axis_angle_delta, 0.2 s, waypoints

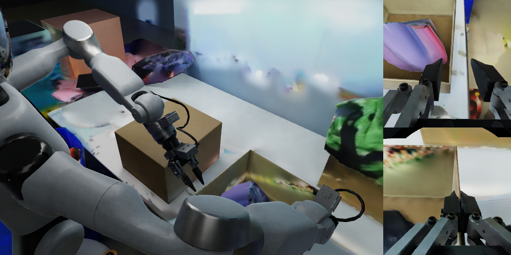R 628 -624 164, 74 -2 -67, -1 -100 2, 4. L 378 -294 248, 3 -72 -69, -100 -4 0, 39. Camera -46 -680 924, 57 55 -61, 70 -72 0

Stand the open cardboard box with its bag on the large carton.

right position: 0.4 5.1 0.0; rotation: 0.57 0.06 0.82 1.8; gripper: 0.0
left position: 0.0 0.0 0.0; rotation: -0.49 -0.18 0.86 0.1; gripper: 3.7
